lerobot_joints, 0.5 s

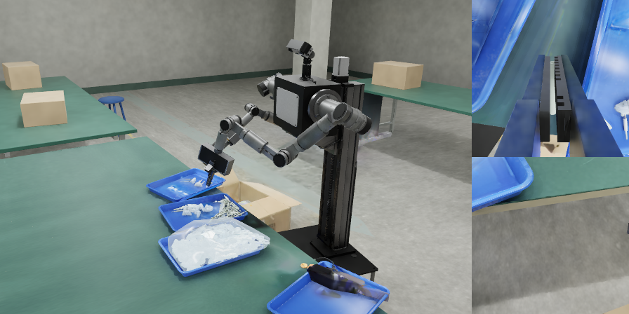R joints 65 -69 -68 -137 28 66 1, 313 -409 111, 77 -1 -64, 0 -100 2, 92. L joints -120 -126 133 -70 2 97 -89, 452 -42 84, 20 -24 -95, 55 -77 31, 3. Camera 942 1677 864, -32 -88 -34, -94 34 0
{"right_j1.pos": 65.0, "right_j2.pos": -69.3, "right_j3.pos": -68.3, "right_j4.pos": -137.1, "right_j5.pos": 28.2, "right_j6.pos": 65.5, "right_j7.pos": 1.1, "right_grip.pos": 100, "left_j1.pos": -120.2, "left_j2.pos": -126.0, "left_j3.pos": 133.2, "left_j4.pos": -69.6, "left_j5.pos": 2.3, "left_j6.pos": 97.2, "left_j7.pos": -88.7, "left_grip.pos": 3}

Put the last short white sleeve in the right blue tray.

{"right_j1.pos": 65.0, "right_j2.pos": -69.3, "right_j3.pos": -68.3, "right_j4.pos": -137.1, "right_j5.pos": 28.2, "right_j6.pos": 65.5, "right_j7.pos": 1.1, "right_grip.pos": 100, "left_j1.pos": -116.0, "left_j2.pos": -128.4, "left_j3.pos": 145.9, "left_j4.pos": -62.6, "left_j5.pos": 3.8, "left_j6.pos": 79.1, "left_j7.pos": -100.2, "left_grip.pos": 0}
